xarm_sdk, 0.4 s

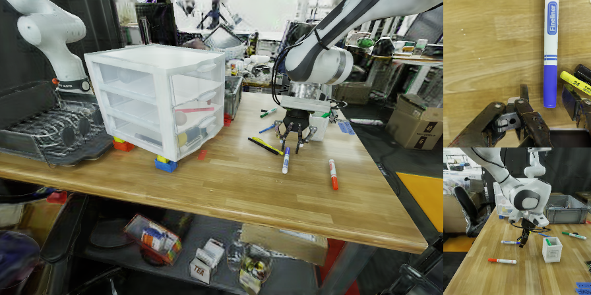R 621 22 17, -21 23 -95, 73 68 1, 38. Camera 190 531 424, 73 -40 -55, -47 -88 2
arm.set_servo_cartesian([620.8, 21.9, 16.6, 179.7, -17.8, 133.2])
arm.set_gripper_position(387)

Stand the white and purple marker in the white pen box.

arm.set_gripper_position(0)
